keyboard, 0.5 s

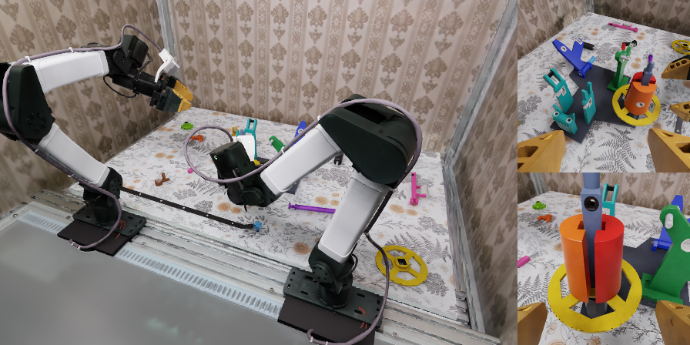R -37 456 669, 0 31 95, 100 -3 1, 78. L -197 324 801, 90 43 7, 9 -3 -100, 60. Camera 598, 0 58 82, 100 0 0

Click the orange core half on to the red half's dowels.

R> a6 f11 w7 e1 l1
